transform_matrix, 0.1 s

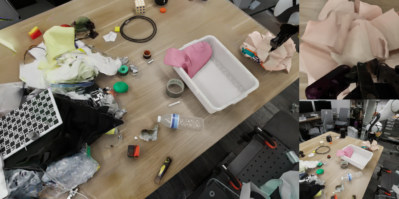R 436 -473 98, -4 1 -100, 15 99 0, 8. Camera 310 406 826, 35 -28 -89, -62 -78 0
matrix: -0.989 0.145 -0.042 0.436 0.145 0.989 0.006 -0.473 0.042 0.000 -0.999 0.098; gripper: 0.008

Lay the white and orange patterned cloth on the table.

matrix: -0.991 0.137 0.002 0.449 0.137 0.991 0.001 -0.484 -0.001 0.001 -1.000 0.074; gripper: 0.000
